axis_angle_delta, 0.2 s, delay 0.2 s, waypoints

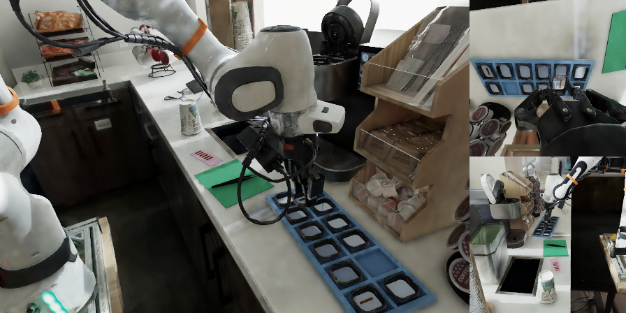R 525 -136 69, 14 -4 -99, 15 99 -2, 41. Camera 193 -551 468, 34 80 -49, 89 -44 -9

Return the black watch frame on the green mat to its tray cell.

position: 1.8 -5.4 -1.0; rotation: 0.52 0.74 0.43 2.0; gripper: 0.1
